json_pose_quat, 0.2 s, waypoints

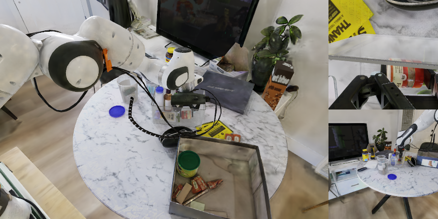R 741 -166 43, 2 -14 -99, -51 85 -13, 54. Camera 130 -475 736, 58 42 -70, 60 -80 0
{"arm": {"position": [0.741, -0.166, 0.043], "rotation": [0.009, 0.265, -0.962, 0.069], "gripper": 0.054}}

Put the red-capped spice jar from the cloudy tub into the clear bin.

{"arm": {"position": [0.741, -0.166, 0.044], "rotation": [0.009, 0.265, -0.962, 0.072], "gripper": 0.015}}
